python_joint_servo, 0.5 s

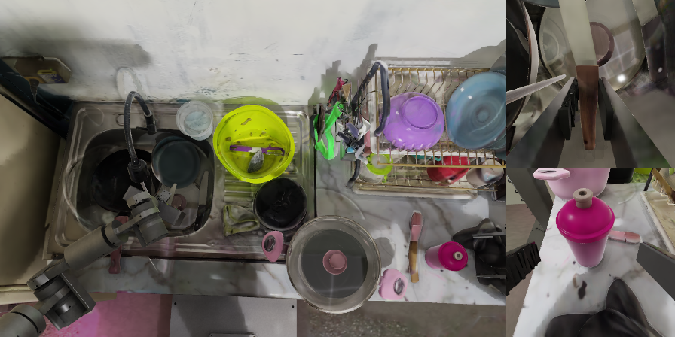R joints 81 -34 -39 -63 87 123 -103, 323 -683 268, 1 81 -59, 100 -4 -3, 96. L joints 53 85 -42 -76 -22 103 -34, 455 209 99, 8 1 -100, -43 -90 -4, 17. Camera 253 -77 1362, 26 1 -96, 2 -100 0
right.servo_j([1.420, -0.601, -0.685, -1.094, 1.510, 2.147, -1.793])
right.gripper.move(0.096)
left.servo_j([0.934, 1.487, -0.738, -1.319, -0.377, 1.790, -0.601])
left.gripper.move(0.017)

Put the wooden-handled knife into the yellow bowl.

left.servo_j([0.933, 1.496, -0.737, -1.352, -0.356, 1.805, -0.631])
left.gripper.move(0.002)
